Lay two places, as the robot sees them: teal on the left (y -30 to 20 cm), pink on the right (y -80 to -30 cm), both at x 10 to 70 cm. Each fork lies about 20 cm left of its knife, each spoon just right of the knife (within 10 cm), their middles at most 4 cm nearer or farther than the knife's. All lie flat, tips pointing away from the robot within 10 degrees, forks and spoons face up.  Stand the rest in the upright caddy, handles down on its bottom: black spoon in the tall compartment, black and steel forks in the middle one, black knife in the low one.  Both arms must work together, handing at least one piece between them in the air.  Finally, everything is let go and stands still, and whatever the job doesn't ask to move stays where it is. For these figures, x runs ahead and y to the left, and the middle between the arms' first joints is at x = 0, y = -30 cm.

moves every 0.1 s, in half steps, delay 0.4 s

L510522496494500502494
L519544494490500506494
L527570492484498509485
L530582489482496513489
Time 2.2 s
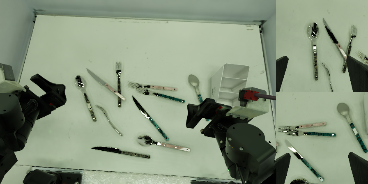C573 R546627275498552586595527486089 L431628288490554584590469531090

L525582492482492513492
L523578493485490513488
L522574494486488512489
L523568496489488512492
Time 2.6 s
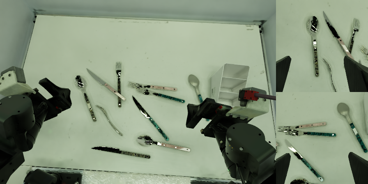C573 R546627275498552586595527486089 L435634287491558581591473530078

L524572497489488512490
L523568499491488511491
L520558501494488508493
L511530506501490504500
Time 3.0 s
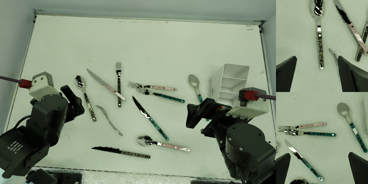C573 R546627275498552586595527486089 L440649284486568572593485533063

L509522508503490503494
L508520509503492503494
L509524508501492504495
L508524506500494506500
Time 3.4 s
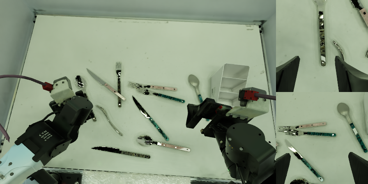C573 R546627275498552586595527486089 L445661282480574565593495535054

L505516506502494506500
L504512507504494505500
L504510507504494505500
L504510507504494505500
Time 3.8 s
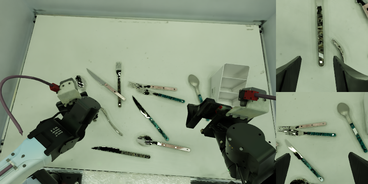C573 R546627275498552586595527486089 L447666282478575562593497537049

L502510506504496505500
L502506509504496505500
L499500508505496503500
L497498508505496503500
